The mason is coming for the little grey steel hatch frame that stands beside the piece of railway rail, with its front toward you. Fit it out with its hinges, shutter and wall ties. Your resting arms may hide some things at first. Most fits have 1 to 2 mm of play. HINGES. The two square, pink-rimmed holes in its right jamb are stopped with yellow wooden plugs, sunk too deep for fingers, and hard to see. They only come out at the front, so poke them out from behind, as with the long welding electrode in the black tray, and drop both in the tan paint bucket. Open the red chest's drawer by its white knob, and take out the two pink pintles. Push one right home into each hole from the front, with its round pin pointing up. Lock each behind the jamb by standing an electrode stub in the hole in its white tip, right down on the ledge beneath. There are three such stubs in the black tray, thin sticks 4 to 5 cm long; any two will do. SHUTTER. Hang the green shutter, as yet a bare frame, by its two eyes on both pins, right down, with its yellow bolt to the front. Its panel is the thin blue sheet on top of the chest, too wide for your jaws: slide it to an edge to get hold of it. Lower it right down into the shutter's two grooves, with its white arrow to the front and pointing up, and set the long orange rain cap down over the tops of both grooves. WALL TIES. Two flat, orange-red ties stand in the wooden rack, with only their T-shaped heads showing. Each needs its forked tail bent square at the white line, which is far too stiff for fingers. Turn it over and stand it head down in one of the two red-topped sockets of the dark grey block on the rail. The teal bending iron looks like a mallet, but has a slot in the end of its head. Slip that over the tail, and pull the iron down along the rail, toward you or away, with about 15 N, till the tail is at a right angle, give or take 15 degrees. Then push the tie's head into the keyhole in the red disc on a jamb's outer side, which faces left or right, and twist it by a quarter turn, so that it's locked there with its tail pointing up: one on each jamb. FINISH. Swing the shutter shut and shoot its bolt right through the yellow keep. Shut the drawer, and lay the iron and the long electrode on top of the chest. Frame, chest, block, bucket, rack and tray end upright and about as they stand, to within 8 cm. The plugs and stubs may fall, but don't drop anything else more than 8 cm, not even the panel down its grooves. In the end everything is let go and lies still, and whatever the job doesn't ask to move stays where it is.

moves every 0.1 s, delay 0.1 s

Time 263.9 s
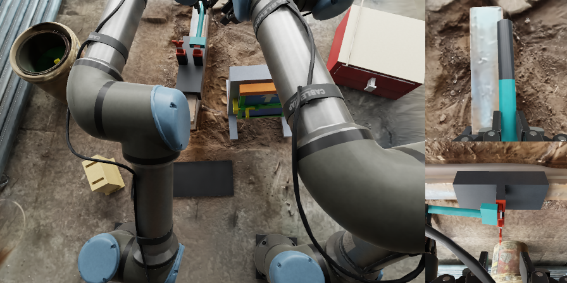C574 R503628379436577506492500400036 L483665425500597523600502491018

L500491508507500499490
L500491515505500499490
L501493521503500499490
L501497521
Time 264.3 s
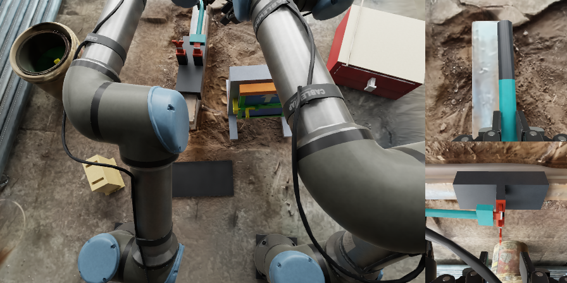C574 R503628379436577506492500400036 L483662428501596529600501491018

L500487518
L500476515
L499454512505500500490
L499439512509500500490
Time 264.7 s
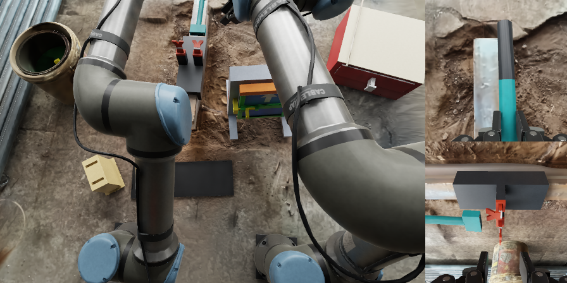C574 R503628379436577506492500400036 L483656434502595531600501491018

L495436500520500499490
L492439491529500499490
L487451475535499498490
L486452473537499497490
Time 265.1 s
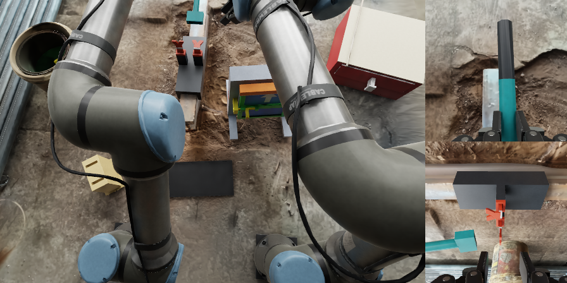C574 R503628379436577506492500400036 L481636434503584555600502492018

L485458465537499496490
L484457462538499496490
L483458455538499496490
L482458450539499495490
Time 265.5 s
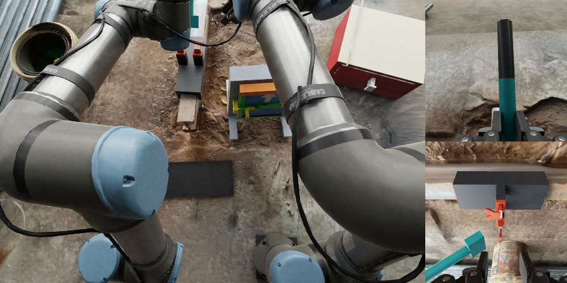C574 R503628379436577506492500400036 L477621421505549587600501494018

L480458442540500496490
L479458437540500496490
L478465434538500497490
L479471434535500498490
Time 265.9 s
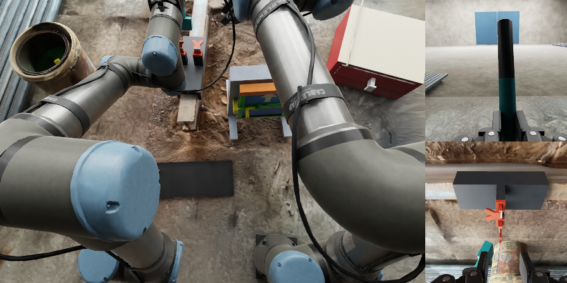C574 R503628379436577506492500400036 L470606400506500600600499494018

L484492449526501499490
L489508463518501501490
L495522484508501500490
L497525493503500500490
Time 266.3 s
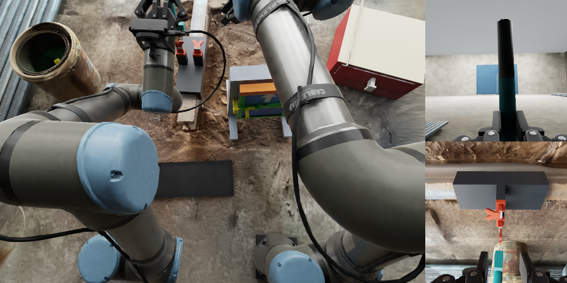C574 R503628379436577506492500400036 L465603383507469595600500493018

L499517501
L499508500
hold
hold
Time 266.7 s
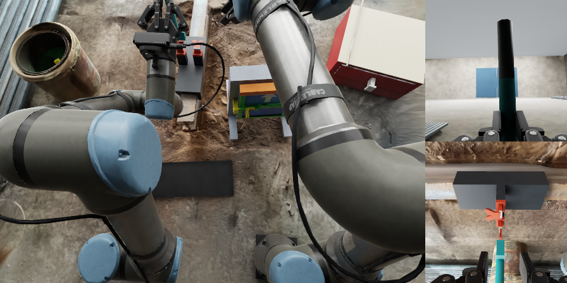C574 R503628379436577506492500400036 L464608382507468594600500493018

L498503499501499500490
L497506497502499501490
L498510498
L500511499
L500512500
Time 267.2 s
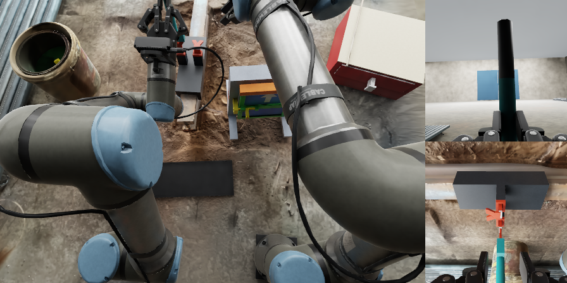C574 R503628379436577506492500400036 L464611381506466594600501494018

L500511500
L500511500
L500511500
L500511500
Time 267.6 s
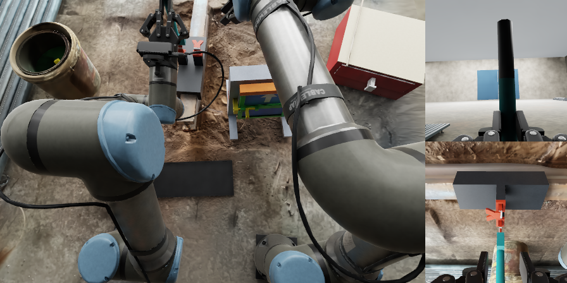C574 R503628379436577506492500400036 L464614381506466594600501494018

L500510500
L500506500
L500503500
hold
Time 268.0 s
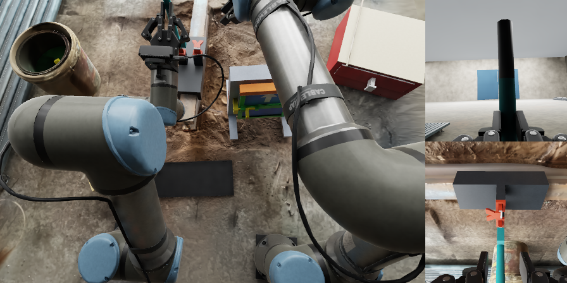C574 R503628379436577506492500400036 L464617381506466594600501494018

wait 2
L501501509494500500490
L501502518488499501490
L502502529482499501490
L503504532479500502490
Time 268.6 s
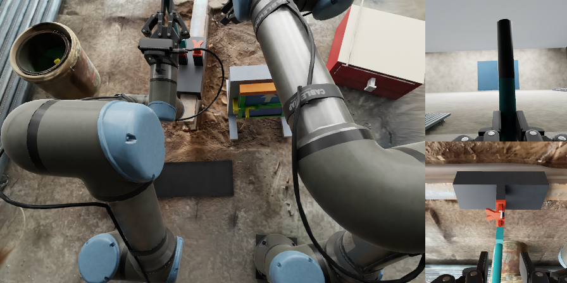C574 R503628379436577506492500400036 L464618385506475597600501494018

L504507535477500502490
L504509534477500502490
L503512534477500502490
L503515533477500502490
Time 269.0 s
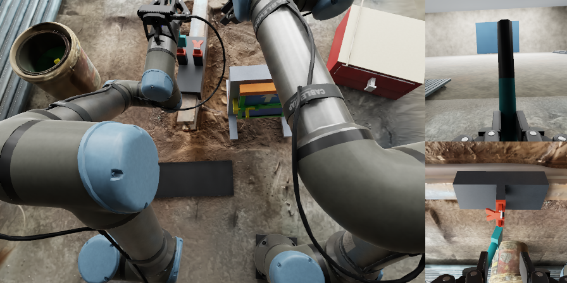C574 R503628379436577506492500400036 L465621397506503600600502494018

L503517531477500502490
L503519530477500502490
L503522527477500502490
L502523526477500502490
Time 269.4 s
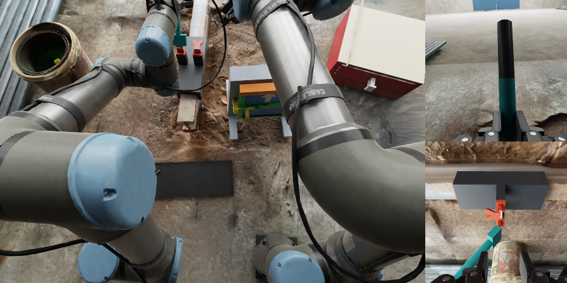C574 R503628379436577506492500400036 L466627409505532595600502494018

L502524523478500502490
L502526521479500502490
L502526518481500502490
L502526516481500502490
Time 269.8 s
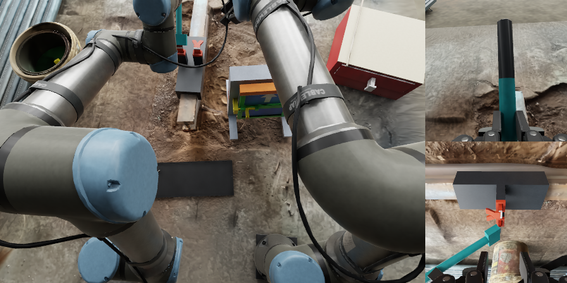C574 R503628379436577506492500400036 L466635417504556582600503493018

L501526514482500501490
L501527512482500501490
L501526510483500501490
L501527509483500502490
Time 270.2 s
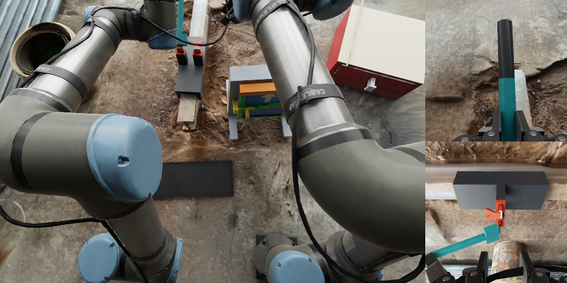C574 R503628379436577506492500400036 L467644422503574568600502492018

L501525507484500502490
L501525506485500502490
L500524505486500501490
L500525504486500501490
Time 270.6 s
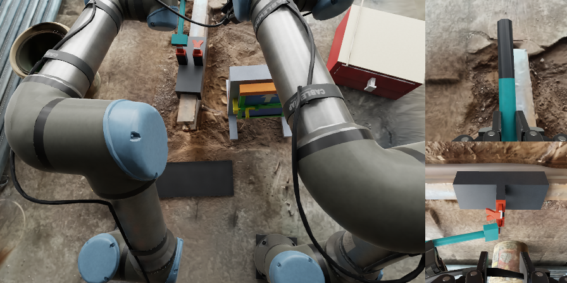C574 R503628379436577506492500400036 L467651424502585552600503492018

L500524502487500501490
L500523502487500501490
L500522501488500501490
L500522500487500501490
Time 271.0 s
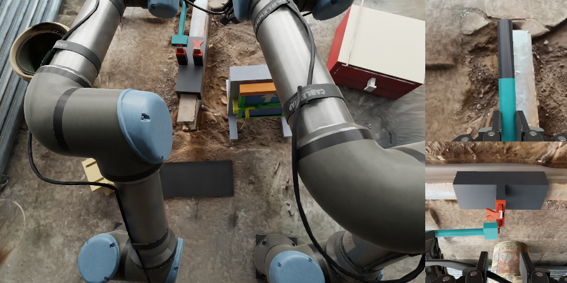C574 R503628379436577506492500400036 L467658426501593538600503491018

L500520500489500501490
L500519500490500501490
L500513500494500501490
L500508500
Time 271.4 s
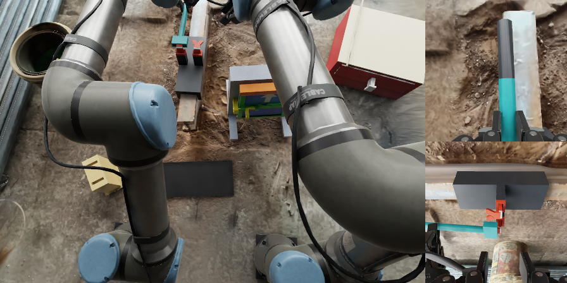C574 R503628379436577506492500400036 L467664426500597526600502491018

L500504500
L500504500
L500504500
L500504500
L500504500
L500504500
R508492500503503504500 L501497501503500499490
R517485499507506509500 L501491502507500499490
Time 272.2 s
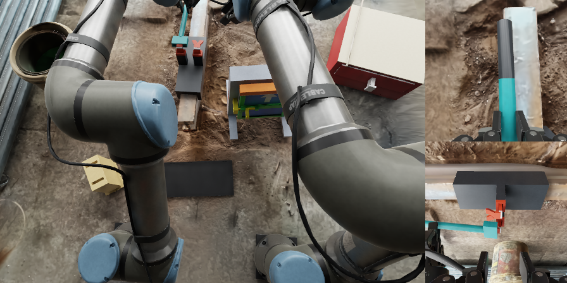C574 R503628379436576506491501400036 L467665426500597525600503491018

R534471496515511518500 L502490509507500499490
R544462493521513523500 L502491516505500499490
R553454490527512524500 L502493522
R554453488529510521500 L502496521502500500490
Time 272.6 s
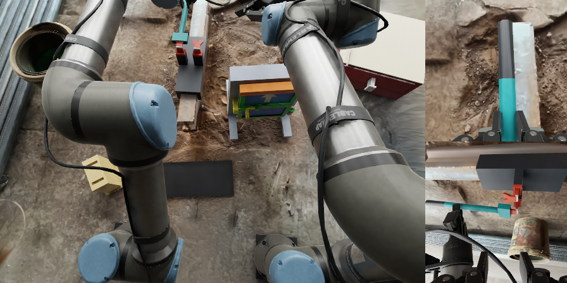C574 R515617378423557529477517404036 L468662429501595531600502491018

R553456486532507516500 L501484518
R551460484532506512500 L501473514
R538472488525504507500 L504457510499500498490
R528481491518503504500 L507452507499500495490
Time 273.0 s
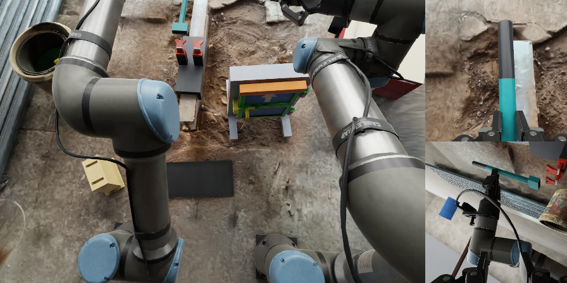C574 R534601373418524553462547420036 L468655436501595533600502491018

R512492496508501502500 L521455492496498486490
R505498499503500501500 L532463479493497479490
L547471462486496472490
L554468455483496469490
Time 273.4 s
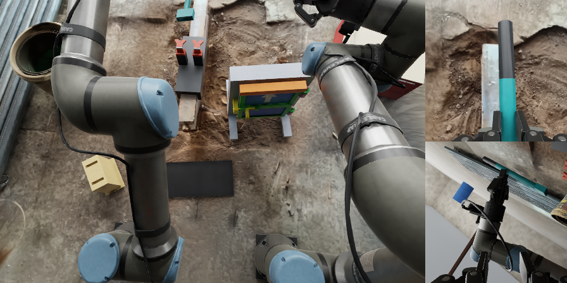C574 R539597371419516556459554426036 L477641432518595526598483494018

L559469449479494468490
L559469449477494469490
L557469449473492471490
L557468449471492471490
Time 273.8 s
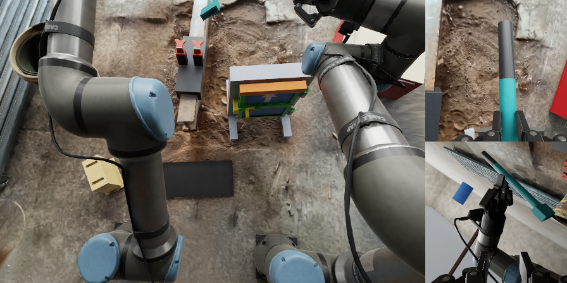C574 R539597372419516556459554426036 L498631414553585504584447511018

L556466449468490473490
L557465450466490474490
L553466453464490478490
L550467457463490480490
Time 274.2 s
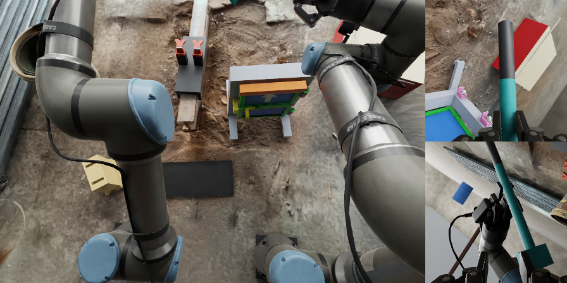C574 R539598372419516556459554426036 L518619396579558483559433545018

L537475468471492487490
L527482477479494491490
L512490489491497496490
L505494495496499498490
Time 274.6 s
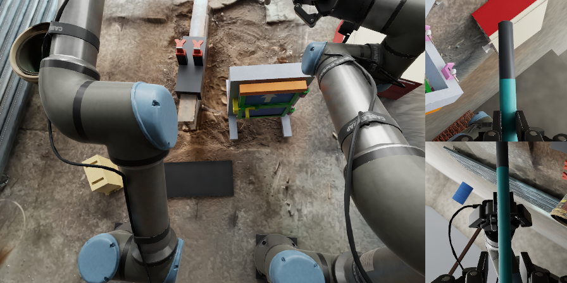C574 R539598372419516556459554426036 L531612386590537474543445572018

L501497499
L500498499
hold
hold
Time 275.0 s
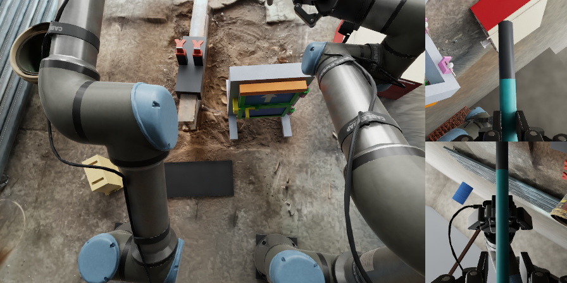C574 R539598372419516556459554426036 L531611385590535474542446573018

hold
hold
R493502505500501499500
R486503510500501498500
R481504513
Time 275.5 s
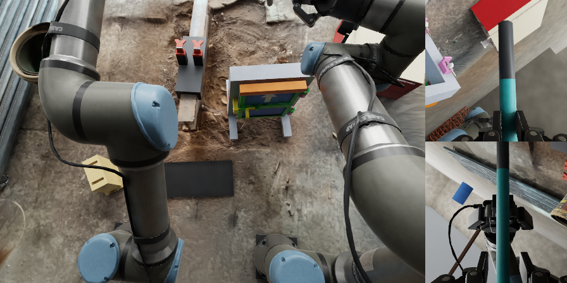C574 R538598372419516556460554426036 L531611385590535474542446573018

R483504513
R485504511
R486503511
R491502506
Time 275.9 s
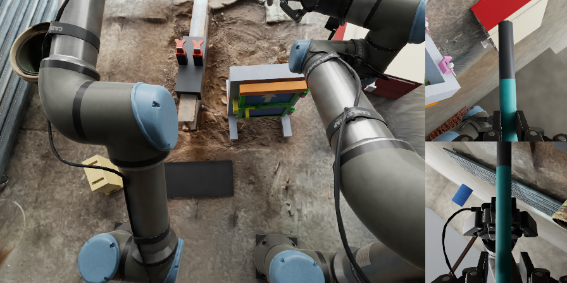C574 R531599377419517557460554426036 L531611385590535474542446573018

R496501503
R501500500500501499464
R502500500500501499464
R501500499500501500465
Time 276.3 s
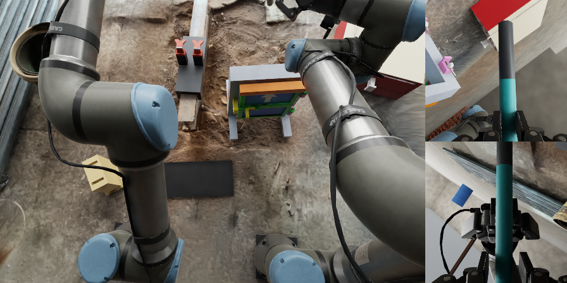C574 R530600378420518557460555426027 L531611385590535474542446573018

R501499499500500500481
R500500499500500500481
R500500500500500500481
hold
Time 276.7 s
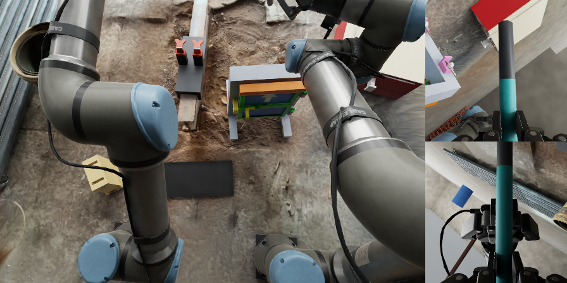C574 R530600378420518557460555427018 L531610385590535474542446573018

hold
hold
hold
R500500499 L500500500500500500517
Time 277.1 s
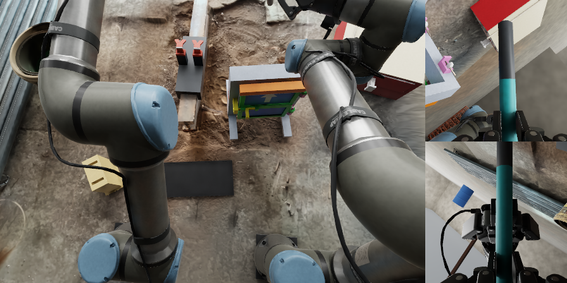C574 R530600378420517557459555427018 L532610385590535474542446573018

R501500499 L500500500500500500517
L490496503500500500517
L480492506500500500510
L461489503505501501500
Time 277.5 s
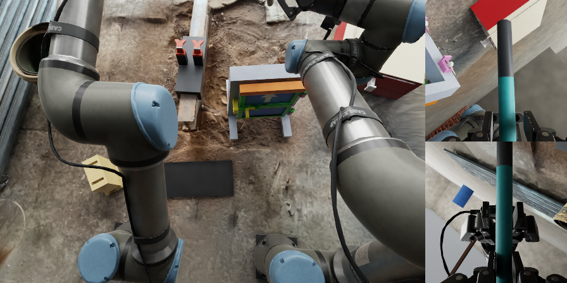C574 R530600378420517557459555427018 L530609385590535474542445572035

L450490498510502502500
R510504502499502497490 L438491483516504505500
R520509504498504495490 L434490471519506507500
R542520509496508489490 L433493461520508509500
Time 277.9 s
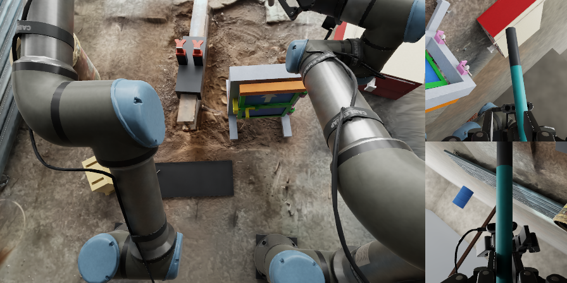C574 R532600378421519558460555427018 L511606383588542476547438563035

R555527513495510486490 L433495459520508509500
R568533514494511481490 L434497458520508510500
R569534514494510479490 L434497457520507510500
R571533512494509477490 L435497458520507511500
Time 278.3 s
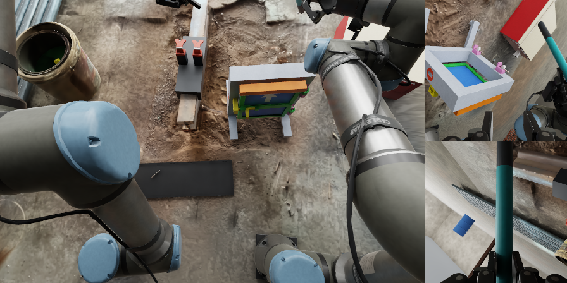C574 R552611383434537565462557428018 L487604368579558481560431541035

R571533512494507476490 L434497457520507511500
R572533510494505474490 L434498458520507513500
R572533509493503473490 L434498457520506513500
R573535507492500472490 L434498458519505515500
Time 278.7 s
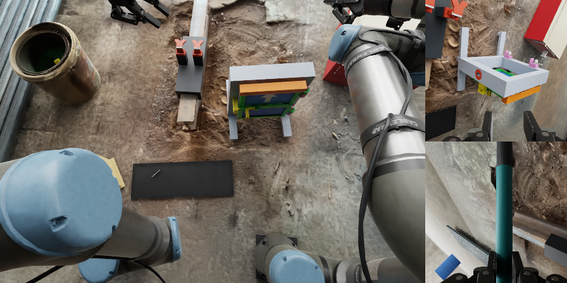C574 R578623387455560566474562426018 L464603352568573491573434517035

R573535506490498472490 L433498458519504515500
R573534505489495471490 L433498459518504517500
R573534504488494471490 L433499458518503517500
R574533503486491471490 L433498459516502519500
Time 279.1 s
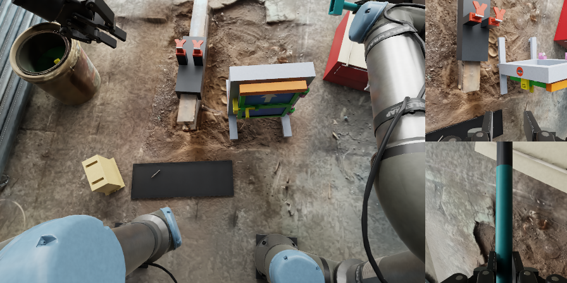C574 R604635389478580556499558418018 L439602337552585507585448498035

R574533502485490472490 L433498459515501520500
R574533501483487472490 L433498459513499521500
R574534500482485473490 L433498458512498521500
R569536499479482475490 L436497460510497521500
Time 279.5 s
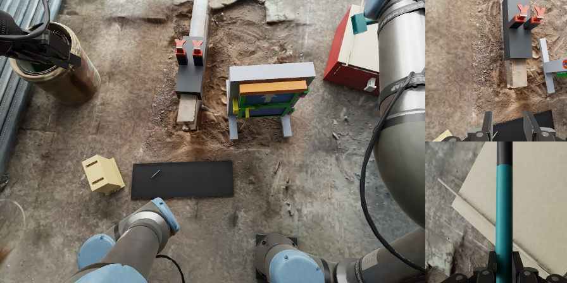C574 R631646389503592538529536411018 L415602322529593523596472490035

R564539498477481478490 L439496462509497521500
R543539499482485485490 L454497470506497516500
R526538499488490491490 L467498478504497512500
R509533500495495497490 L485500490501498505500
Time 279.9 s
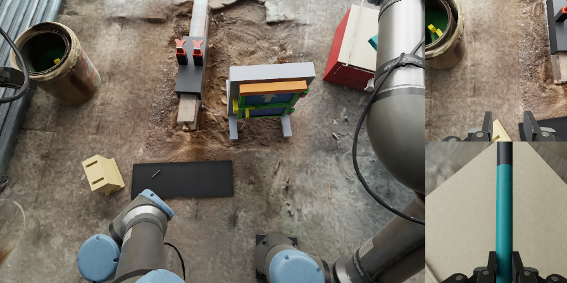C574 R651660389521596518552504415018 L395600309506594533600497492035

R504530500497498499490 L493501496
R501518500 L500501499
R500510500
R500503500
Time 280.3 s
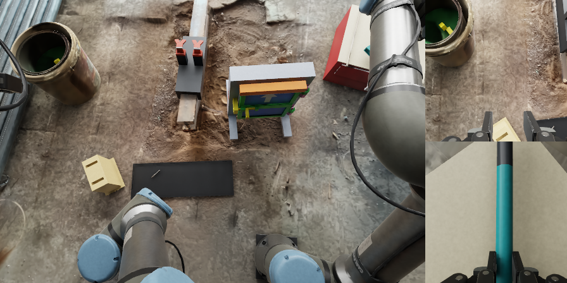C574 R653668389522596515555500416018 L393600307502594534600500494035

R500503500
R500502500
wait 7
R499505499
R497509498
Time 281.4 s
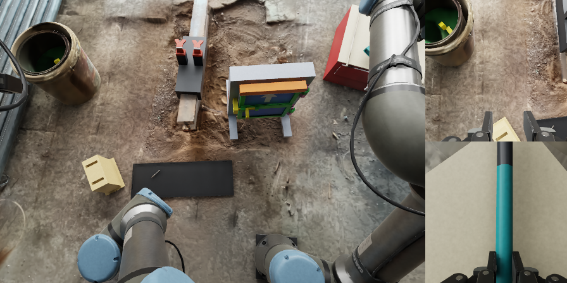C574 R653669389522596515555500416018 L393600307502594534600500494035

R496512497
R496510497
R498504498
hold
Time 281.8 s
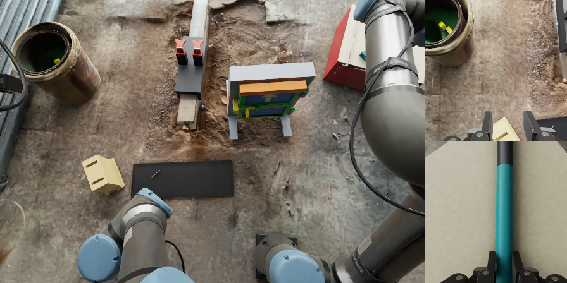C574 R652673388522596515555500416018 L393600307502594534600500494035

R499498500500499499516
R499497500500499499516
R500486500500499500516
R500476501500500500508
